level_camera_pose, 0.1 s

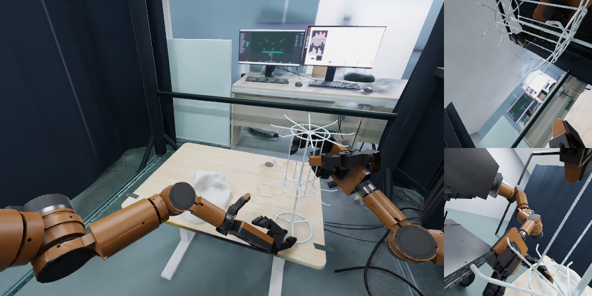R 237 321 514, -96 -7 -26, 27 -29 -92, 67, tips -93 -64 157, -127 -149 144, -93 -158 147, -38 -89 37, -19 -109 35. L 139 538 532, 40 -27 88, 92 14 -37, 150, tips -94 46 167, -174 201 127, -162 233 108, -37 91 42, -18 109 36. Base. Camera 649, 0 50 87, 100 0 0
R559580378404493474527471408067t500500500i500500500m500500500r500500500l500500500 L535634383540473588592514463150t500500500i500500500m500500500r500500500l500500500 B500500500

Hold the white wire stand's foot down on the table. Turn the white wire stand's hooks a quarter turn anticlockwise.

R561580379410495457542471414064 L535635383540473588592514463151t501500500i499500500
